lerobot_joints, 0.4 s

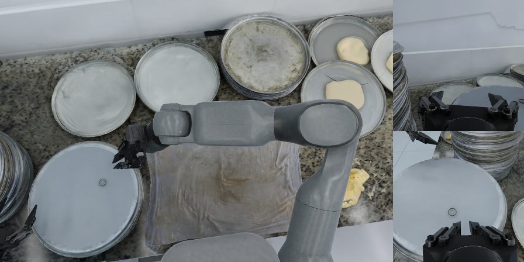R joints 57 72 -91 102 96 -23 -24, 373 197 299, -8 63 -77, 99 11 0, 19. L joints 92 -70 -104 -117 -24 30 77, 291 459 329, 91 -35 -23, -36 -93 -1, 89. Camera 110 -14 1284, 32 -4 -95, -13 -99 0
{"right_j1.pos": 57.3, "right_j2.pos": 72.3, "right_j3.pos": -91.5, "right_j4.pos": 101.8, "right_j5.pos": 96.2, "right_j6.pos": -22.6, "right_j7.pos": -23.6, "right_grip.pos": 21, "left_j1.pos": 91.8, "left_j2.pos": -70.1, "left_j3.pos": -103.6, "left_j4.pos": -117.4, "left_j5.pos": -24.3, "left_j6.pos": 29.9, "left_j7.pos": 77.0, "left_grip.pos": 100}

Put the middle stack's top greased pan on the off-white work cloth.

{"right_j1.pos": 58.6, "right_j2.pos": 69.5, "right_j3.pos": -94.0, "right_j4.pos": 100.8, "right_j5.pos": 93.7, "right_j6.pos": -20.9, "right_j7.pos": -27.9, "right_grip.pos": 20, "left_j1.pos": 91.8, "left_j2.pos": -70.1, "left_j3.pos": -103.6, "left_j4.pos": -117.4, "left_j5.pos": -24.3, "left_j6.pos": 29.9, "left_j7.pos": 77.0, "left_grip.pos": 100}
